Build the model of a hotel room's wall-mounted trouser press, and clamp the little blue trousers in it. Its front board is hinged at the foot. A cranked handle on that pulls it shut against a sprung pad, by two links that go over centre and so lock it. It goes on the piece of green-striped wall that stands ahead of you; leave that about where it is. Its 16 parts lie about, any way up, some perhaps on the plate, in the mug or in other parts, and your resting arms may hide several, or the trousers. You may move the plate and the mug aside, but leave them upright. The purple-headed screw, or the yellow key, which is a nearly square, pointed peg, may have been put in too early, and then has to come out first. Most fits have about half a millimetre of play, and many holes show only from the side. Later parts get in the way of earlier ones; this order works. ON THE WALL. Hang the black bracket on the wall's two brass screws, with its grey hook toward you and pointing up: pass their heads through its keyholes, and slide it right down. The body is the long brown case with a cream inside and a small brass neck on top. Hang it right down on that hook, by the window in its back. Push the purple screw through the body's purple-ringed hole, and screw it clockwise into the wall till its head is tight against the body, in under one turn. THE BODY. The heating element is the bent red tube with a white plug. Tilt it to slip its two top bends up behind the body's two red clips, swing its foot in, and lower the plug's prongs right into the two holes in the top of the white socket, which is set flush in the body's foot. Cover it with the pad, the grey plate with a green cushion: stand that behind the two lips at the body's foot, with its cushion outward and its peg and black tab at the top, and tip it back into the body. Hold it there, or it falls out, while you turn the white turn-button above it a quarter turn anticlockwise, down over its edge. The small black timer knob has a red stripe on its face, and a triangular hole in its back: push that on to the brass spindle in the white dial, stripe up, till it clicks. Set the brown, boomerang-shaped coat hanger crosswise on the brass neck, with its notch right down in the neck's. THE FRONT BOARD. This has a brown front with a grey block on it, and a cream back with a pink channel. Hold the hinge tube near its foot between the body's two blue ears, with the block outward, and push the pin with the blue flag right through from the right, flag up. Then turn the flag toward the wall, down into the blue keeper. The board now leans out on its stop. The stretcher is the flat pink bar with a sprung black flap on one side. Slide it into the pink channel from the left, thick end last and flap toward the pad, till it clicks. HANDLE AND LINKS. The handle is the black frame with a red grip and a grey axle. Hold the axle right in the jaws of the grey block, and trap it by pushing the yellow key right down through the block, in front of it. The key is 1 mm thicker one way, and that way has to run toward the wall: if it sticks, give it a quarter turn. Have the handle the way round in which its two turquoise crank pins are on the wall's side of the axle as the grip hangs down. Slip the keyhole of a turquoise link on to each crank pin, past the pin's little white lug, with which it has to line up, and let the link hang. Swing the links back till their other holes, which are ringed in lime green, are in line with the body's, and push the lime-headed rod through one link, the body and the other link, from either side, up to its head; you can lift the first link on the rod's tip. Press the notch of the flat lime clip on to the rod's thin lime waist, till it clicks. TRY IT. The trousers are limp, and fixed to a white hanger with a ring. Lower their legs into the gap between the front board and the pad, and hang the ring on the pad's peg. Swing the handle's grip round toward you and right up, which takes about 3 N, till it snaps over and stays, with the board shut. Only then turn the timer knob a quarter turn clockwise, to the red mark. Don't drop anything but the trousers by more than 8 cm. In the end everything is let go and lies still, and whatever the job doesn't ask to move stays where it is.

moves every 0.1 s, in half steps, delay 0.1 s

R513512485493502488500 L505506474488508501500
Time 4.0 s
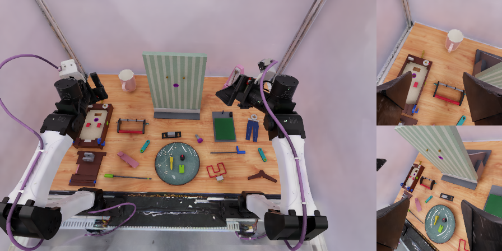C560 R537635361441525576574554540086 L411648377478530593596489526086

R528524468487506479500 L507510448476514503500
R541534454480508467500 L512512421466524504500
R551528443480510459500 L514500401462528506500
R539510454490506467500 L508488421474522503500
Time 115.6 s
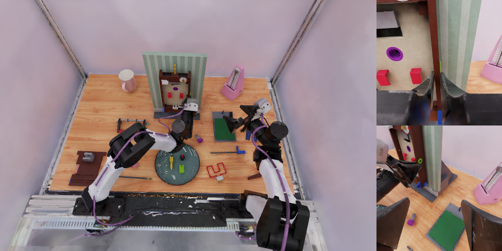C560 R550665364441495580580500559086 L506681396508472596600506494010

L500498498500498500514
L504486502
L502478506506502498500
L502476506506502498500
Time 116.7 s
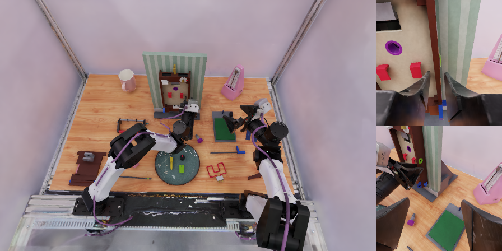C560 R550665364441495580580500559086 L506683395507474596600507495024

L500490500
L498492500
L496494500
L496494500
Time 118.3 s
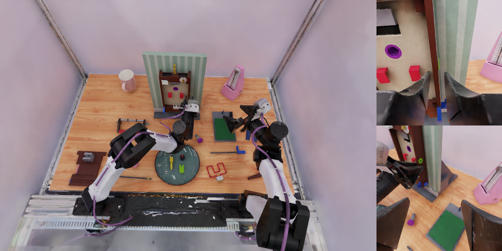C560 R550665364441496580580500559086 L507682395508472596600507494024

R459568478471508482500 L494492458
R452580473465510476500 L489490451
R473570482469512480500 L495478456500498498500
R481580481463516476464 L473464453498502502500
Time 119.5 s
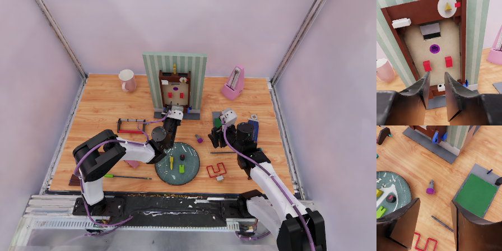C560 R533690353449542575583502555050 L490672379516478596598517488024

R474550493477512483500 L426520468475518519500
R480534499483512487500 L443512477481512513500
R482536507485512489500 L445510479480514509500
R481540513489514491500 L445524479476518509500
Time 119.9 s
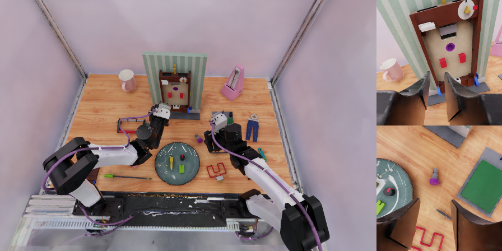C560 R530700350455555570585502553050 L479668376521483596596521482024

R471552518487512491500 L425540476471520512500
R473536518494510494500 L439530481476516507500
R477524525500508498500 L445524481478518499500
R480512533508508502500 L449536481476522497500
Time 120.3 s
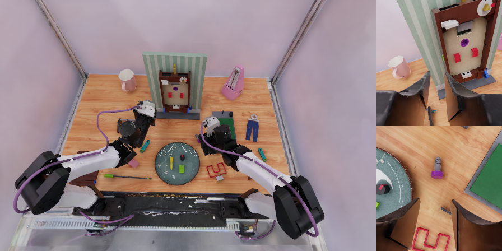C560 R527711349461566564586501551050 L467665374527489596595522476024

R476516537508506504500 L429548482470524498500
R478512531508506504500 L447540483476518497500
R483500523508504504500 L453530479477524491500
R487486517510504503500 L457538478477528489500
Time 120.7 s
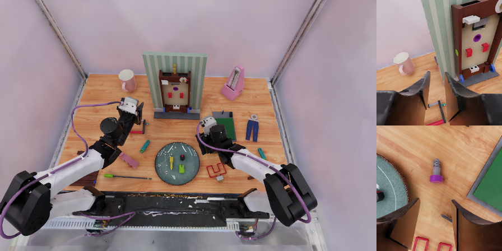C560 R525715352463567564587501549050 L455663373532493595594518470024

R491484515508502504500 L437544478473532488500
R491488511506502502500 L451536481477526487500
R493488510506502502500 L464530472481532485500
R492490508506502502500 L474534469481536487500
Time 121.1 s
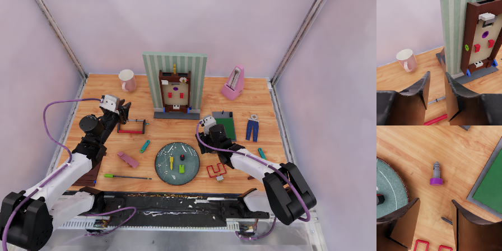C560 R525715353463566566587501549050 L443662372538495592592512463024

R494490508 L464536470483534487500
R496494506 L464530472485530487500
R498496504 L491528474487528489500
L499524474487528491500
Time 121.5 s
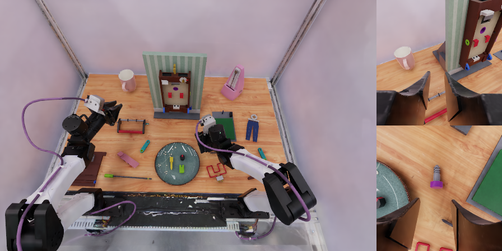C560 R524714354463564568588500548050 L434663370547496588588507454024

L499520476492524492500
L491518480492518494500
L491518484494516494500
L493518486492514494500
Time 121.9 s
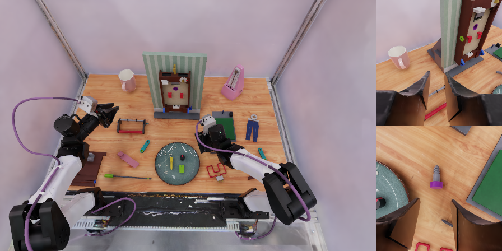C560 R524714354463564568588500548050 L431663367554496584584505446024

L491516488494512494500
L489518491492510494500
L490518493492510494500
L494520494492508494500
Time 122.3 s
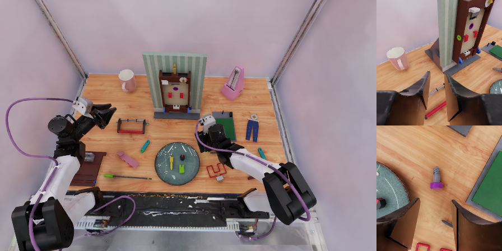C560 R524714354463563568588500548050 L429662365558495581581505442024

L498522498490506495500
L502520500492504494500
L500522502490502495500
L498520504490500495500
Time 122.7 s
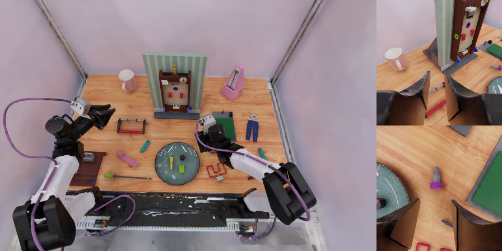C560 R524714354463563568588500548050 L429662364561495579579505439024

L498522504490498495500
L498520504492498494500
L498514502494498494500
L498512500496498496500
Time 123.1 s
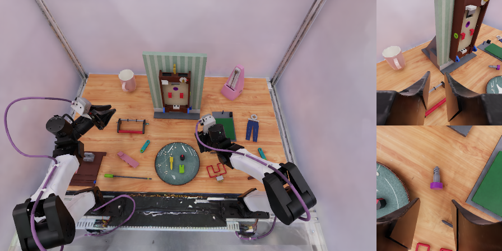C560 R524714354463563568588500548050 L429663365561496579579503439024

L500510500
L498504500
hold
hold
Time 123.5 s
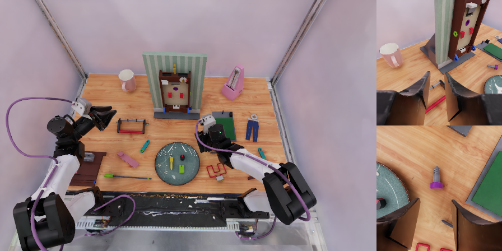C560 R524714354463563568588500548050 L429665364561497579579500439024

hold
hold
hold
R496520506
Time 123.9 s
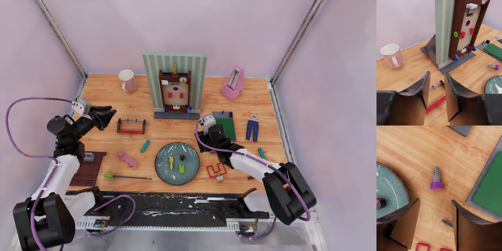C560 R524714354463563568588500548050 L429665365561497579579501439024

R493536514
R493534516
R491528519
R489516523506502504500
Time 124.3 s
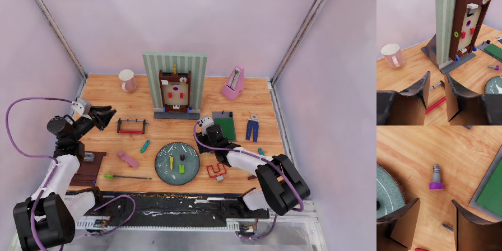C560 R523719355464567565588500548050 L429665365561496579579501439024

R489518523506502506500
R493520518506502504500
R493508516506502504500
R495502516508502506500
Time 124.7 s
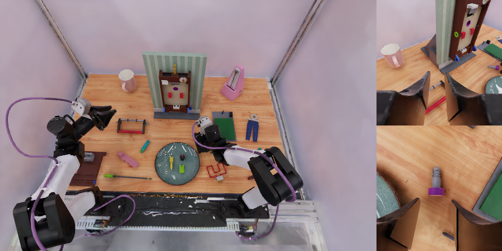C560 R522723357464567565588500548050 L429665365561496579579501439024

R497506514506502504500
R497510514504502504500
R497514512
R499510512
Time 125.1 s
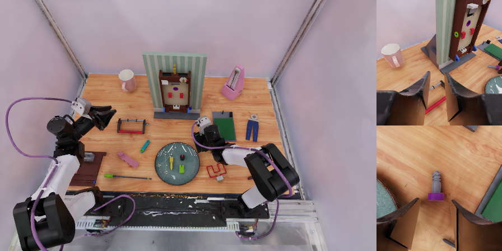C560 R521725358464566566588500548050 L429665365561496579579501439024

R499502512506502504500
R499498510504502504500
R500498506
R502498504
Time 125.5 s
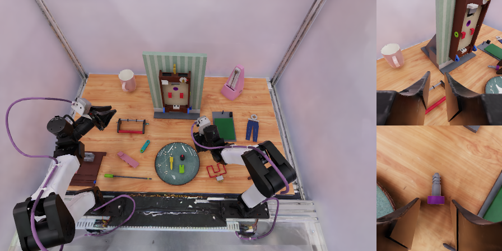C560 R521726359464565567588500548050 L429665365561496579579501439024

R502498504
R502498504
R502498504
R502500504
R504500502
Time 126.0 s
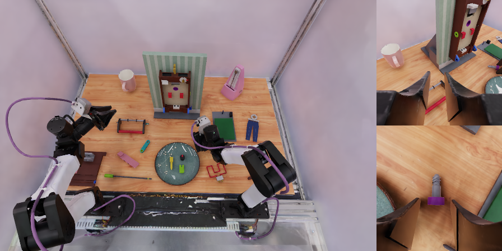C560 R521726360463564567588500548050 L429665365561496579579501439024

R504502500
R504502498
R502502496
R502504496
R502504496
R502504496
R502504496
R502504496
R504504496
R502504496
R502504496
R502504496
R502502498
R502502498
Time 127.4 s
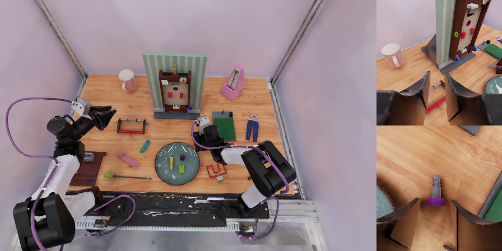C560 R521726360463564568588500548050 L429665365561497579579501439024

hold
hold
R500500498500500500460
R502500500500500500460
R502500500500500500460
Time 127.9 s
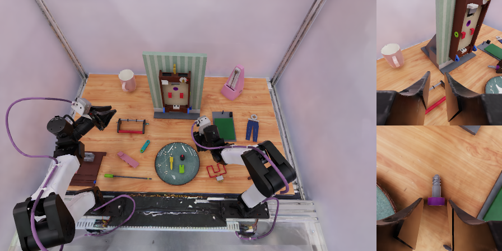C560 R521726360463564567588500548033 L429665365561497579579501439024

R502500500500500500476
R500500500500500500476
R500500500500500500476
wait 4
R500478500
R502458500
R500438498
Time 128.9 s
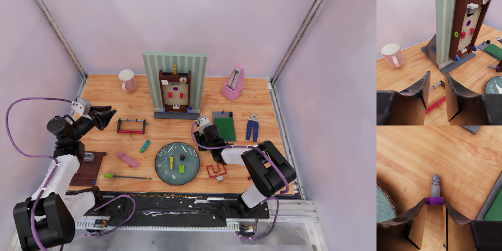C560 R521726359463564567588500548025 L429665365561497579579501439024

R498420504
R495412510
R493410512
R491410511502502500490
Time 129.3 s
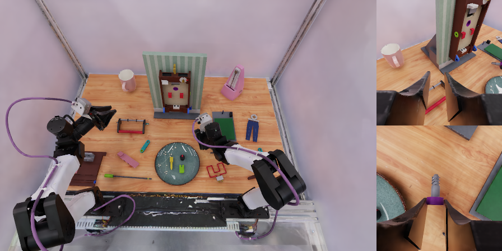C560 R521717359463564568588500548025 L429665365561497579579501439024

R488410509500504502490
R475394515501514510490
R463382522499522516490
R447382523501532522490
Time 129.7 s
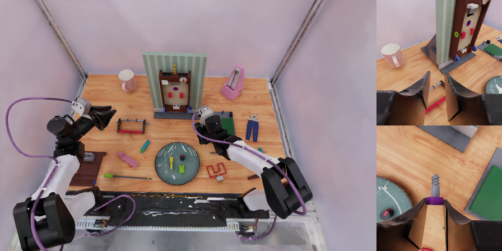C560 R520705361464563569589503545025 L429665365561497579579501439024

R439392520502536528490
R439412516500540530490
R441428517498542532490
R439434523500544534490
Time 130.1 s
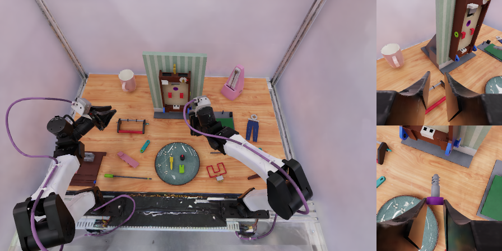C560 R510691363465557574593515533025 L429665365561497579579501439024

R437436524502544536490
R437436528504544538490
R438430534506544540490
R441428551506542542490
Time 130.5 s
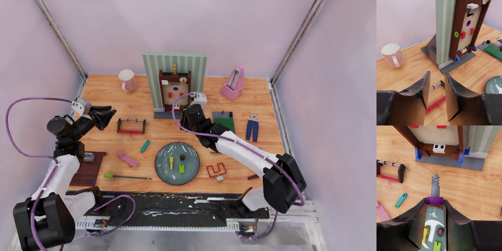C560 R500685365469553579594530517025 L429665365561497579579501439024

R445428561508538540490
R459438554508530532490
R471446556507522524490
R481452555507516518490
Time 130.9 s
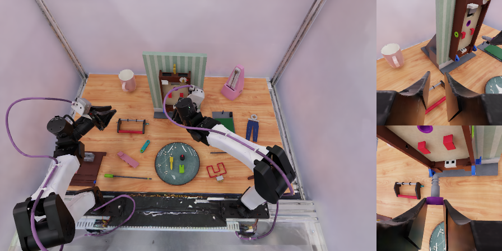C560 R493680372474548584590544502025 L429665365561497579579501439024

R485454557509514514490
R491460549509510510490
R497466544508508508490
R496464542508506506490
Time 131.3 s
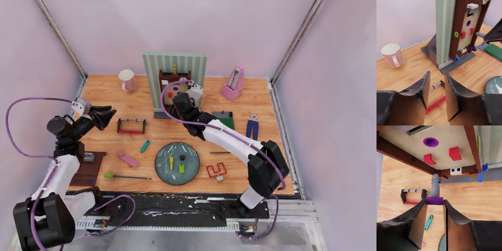C560 R491679377475547585588548499025 L429665365561497579579501439024

R494464540508504506490
R492464533508502506490
R492466529508502506490
R490466529506500506490
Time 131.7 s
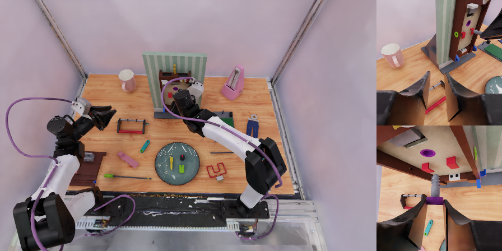C560 R492678381477546586587549497025 L429665365561497579579501439024

R488466533508500506490
R490466533508500506490
R491468525506500504490
R489468521506498504490
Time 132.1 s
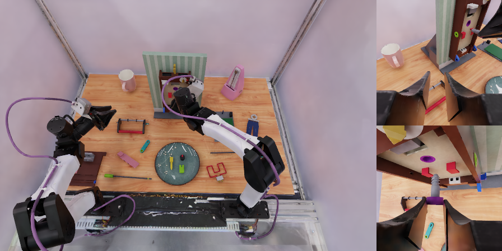C560 R492678383477546586587549496025 L429665365561497579579501439024

R489466517508498504490
R491468515506498502490
R491472515506500502490
R491472515506500502490
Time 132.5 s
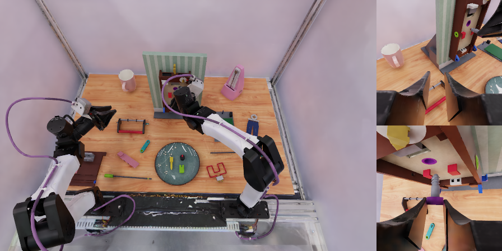C560 R491677384477546586587550497025 L429665365561497579579501439024

R495476510
R498488506
R502496502
hold
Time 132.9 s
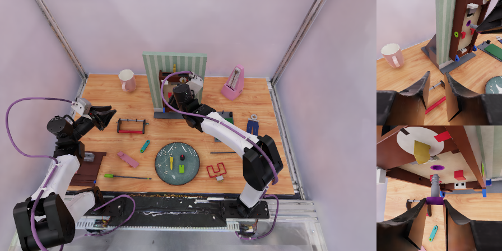C560 R490674385476543587586551499025 L429665365561497579579501439024

hold
hold
hold
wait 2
R504500506492502500490
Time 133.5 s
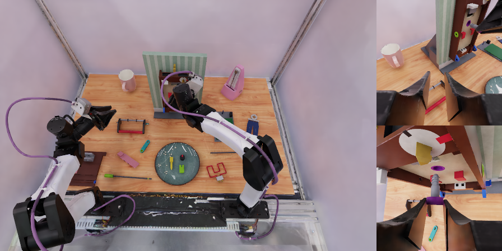C560 R490674385476543587586551499025 L429665365561496579579501439024

R505496510486502501490
R505494514480502501490
R502500506480502501490
R500510494482500501490
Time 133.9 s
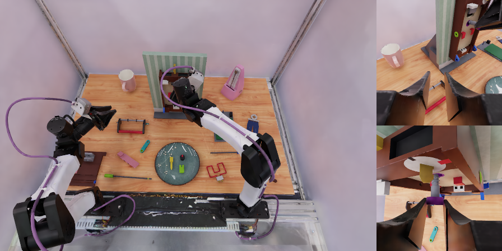C560 R491672388478547585587549495025 L429665365561496579579501439024

R500512496488500503490
R500512496492500504490
R498510496494500504490
R494506494496498506490
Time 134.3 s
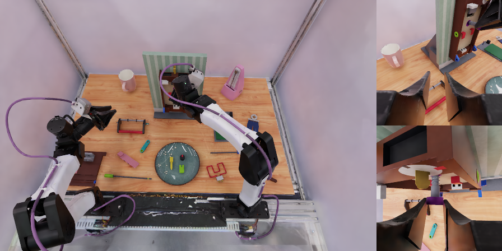C560 R492672388479551583587548492025 L429665365561496579579501439024

R494504494
R496502494
R498502496
hold
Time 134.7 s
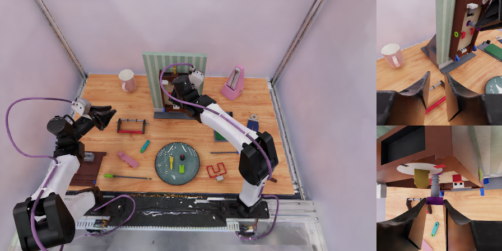C560 R491673388477552582586550492025 L429665365561496579579501439024

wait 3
R502502498
R502504498
R502502498
hold
R500496500
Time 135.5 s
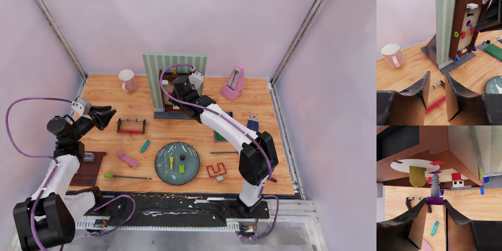C560 R491674387477553582586550492025 L429665365561496579579501439024

R500494500
R500494502
R500494500
R500494500
R500494500
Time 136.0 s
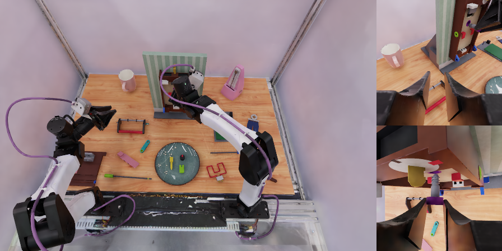C560 R491674387477553582586550492025 L429665365561496579579501439024

R502494500
R502496500
R502496500
R502496502
R502496504
R502496508
R501496510
R501496510
R500496508
R498496508
